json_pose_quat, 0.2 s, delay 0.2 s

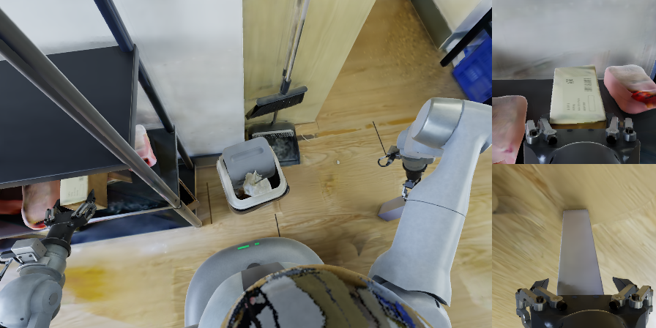R 263 -649 259, -40 -34 -85, 70 -72 -4, 97. L 397 451 533, 87 -1 -50, -1 -100 0, 70. Camera 122 32 1252, 36 -7 -93, -19 -98 0
{"right": {"position": [0.263, -0.649, 0.259], "rotation": [0.083, 0.890, 0.367, -0.258], "gripper": 0.097}, "left": {"position": [0.397, 0.451, 0.533], "rotation": [0.003, 0.865, -0.001, 0.502], "gripper": 0.070}}

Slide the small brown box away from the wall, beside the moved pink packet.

{"right": {"position": [0.246, -0.663, 0.252], "rotation": [0.083, 0.889, 0.367, -0.260]}, "left": {"position": [0.392, 0.449, 0.527], "rotation": [0.001, 0.865, -0.003, 0.503], "gripper": 0.094}}
